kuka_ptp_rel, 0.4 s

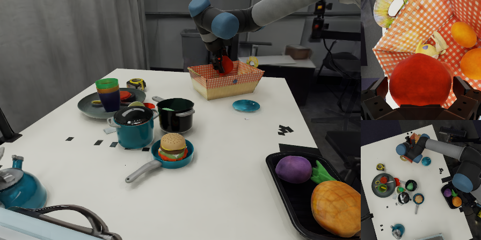R joints -229 -37 62 -124 -124 138, 540 -625 114, -33 -47 -82, 8 85 -52, 85. Camera 507 404 403, 19 -85 -49, -98 -21 -1

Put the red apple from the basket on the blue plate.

PTP_REL {A1 -0.39, A2 0.64, A3 0.23, A4 -1.17, A5 0.05, A6 -0.48}
GRIP(81.0)
